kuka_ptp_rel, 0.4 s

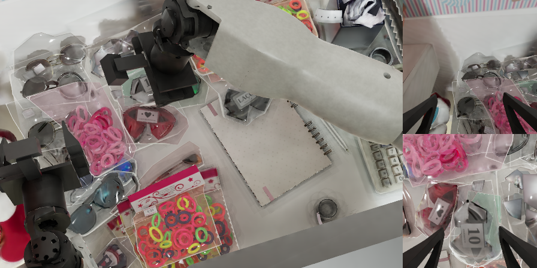R joints -31 -22 52 93 31 -45 78, 510 55 77, -1 34 -94, 100 7 1, 74. L joints -29 -9 9 -126 -11 25 15, 452 254 145, 94 1 -34, -1 -100 -4, 89. Camera 163 75 982, 25 -8 -96, -29 -96 0

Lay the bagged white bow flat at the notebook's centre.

R: PTP_REL {A1 0.08, A2 0.04, A3 0.13, A4 0.15, A5 0.34, A6 -0.15, A7 -0.35}
R: GRIP(60.0)
